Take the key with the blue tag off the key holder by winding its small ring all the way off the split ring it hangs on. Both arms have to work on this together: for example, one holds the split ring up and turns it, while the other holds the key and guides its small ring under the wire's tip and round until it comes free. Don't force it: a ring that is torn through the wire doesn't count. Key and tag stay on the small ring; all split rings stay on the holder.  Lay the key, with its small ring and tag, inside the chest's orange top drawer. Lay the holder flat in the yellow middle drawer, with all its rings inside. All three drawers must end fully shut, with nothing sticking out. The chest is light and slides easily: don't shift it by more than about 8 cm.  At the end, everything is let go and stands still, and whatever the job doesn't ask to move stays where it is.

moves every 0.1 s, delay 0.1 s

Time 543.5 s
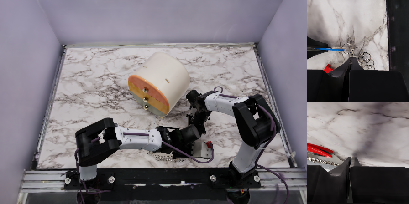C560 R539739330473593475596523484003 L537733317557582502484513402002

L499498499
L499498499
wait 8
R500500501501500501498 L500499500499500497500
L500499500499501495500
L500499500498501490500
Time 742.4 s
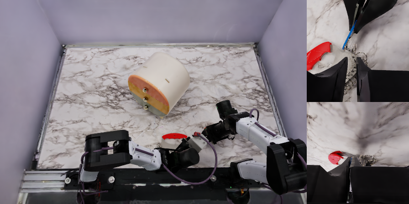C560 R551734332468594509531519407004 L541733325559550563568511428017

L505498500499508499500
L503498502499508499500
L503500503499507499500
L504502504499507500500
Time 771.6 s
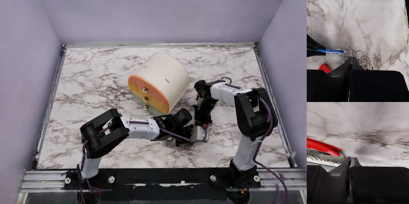C560 R548737342476594475596520482003 L545733329577563491485505401003

L503494500499501487500
L503494499499500489500
L503494499499500492500
L502495499500500494500
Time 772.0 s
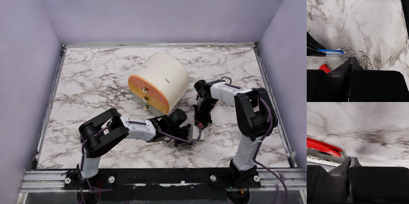C560 R548737342476594475596520482003 L545732329583555490484505401003

L502496500500500495500
L501496500500499496500
L501497501500499497500
L501497501
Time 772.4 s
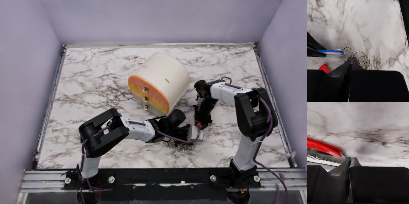C560 R548737341476594475596519482003 L545732328584553489484505401003

L501497501
L501498500
L501498500
hold
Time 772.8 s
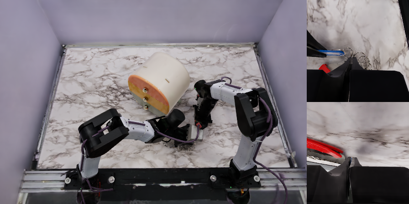C560 R548737341476594475596519482003 L545732328585552490485505401003

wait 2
R500499501501500502498 L501499501500500498500
R500499502502500504498 L501498501500500496500
R499498502502500507498 L500497501500501494500
R499498502502500510498 L500496501499501493500
R498498501502500512498 L500496500499501492500
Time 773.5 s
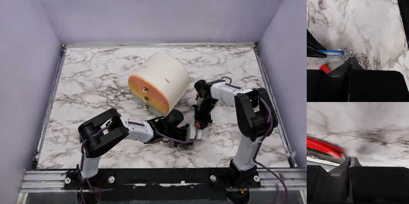C560 R547736342475594475596521484003 L545731329587549490485506401003

R498499499502501513498 L501496499498501491500
R497500498502500513497 L501497497498502491500
R497500498502500513497 L501497497497502492500
R497500499502500511497 L501499497498502493500
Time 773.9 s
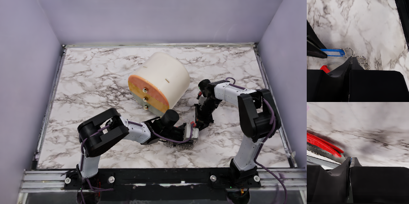C560 R548736342467591477594530484004 L545729329591541490486507401003

R497501498501500510497 L501501497498502495500
R497501498501500508497 L500505496498501498500
R498501497500500506497 L500508496
R498501498500501504497 L499510496497501501500
